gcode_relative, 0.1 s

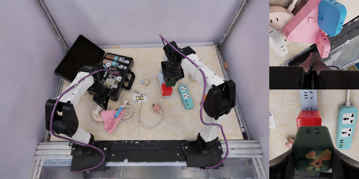R 349 -153 166, 28 4 -96, 9 -100 -1, 58. L 195 212 140, -17 -29 -94, -44 -83 34, 0. Camera -173 22 982, 49 3 -87, 0 -100 -4

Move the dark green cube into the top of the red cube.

T1 G91 G1 X-0.3 Y0.2 Z-2.8 A0.1 B0.2 C0.1 S16.9
T2 G91 G1 X0.5 Y0.0 Z0.3 A-0.1 B0.1 C-0.3 S0.0
